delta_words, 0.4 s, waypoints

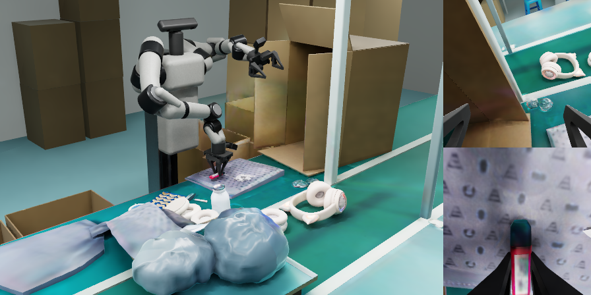R -13 783 1849, -1 100 0, 82 1 -58, 17. L 206 403 1999, 59 37 -72, -81 28 -52, 89. Camera 818, 0 34 94, 100 0 0

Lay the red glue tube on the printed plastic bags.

R right 5 down 2 away 1 tipaway 0 open 22
